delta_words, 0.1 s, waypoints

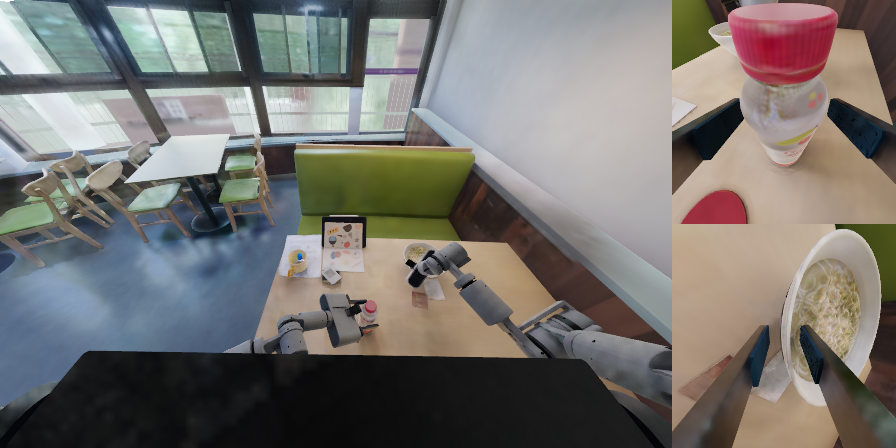R 379 754 497, 22 84 50, 61 -51 60, 31. L 131 718 286, 82 50 29, 33 1 -94, 83. Base. Camera 843, 1 68 73, 100 -1 0

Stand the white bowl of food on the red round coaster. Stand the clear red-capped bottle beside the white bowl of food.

R near 1 tipleft 1 close 31 L up 1 away 1 tipaway 1 close 33
